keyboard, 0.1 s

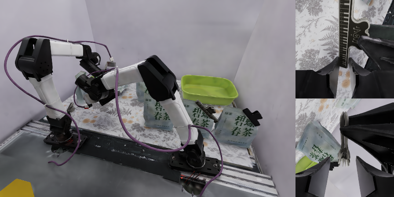R -184 399 668, 2 49 87, -51 -74 43, 48. L -228 424 689, 71 69 -14, 16 -35 -92, 19. Camera 576, 0 57 82, 100 1 0

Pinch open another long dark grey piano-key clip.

R> r2 x44 L> a1 w1 x19
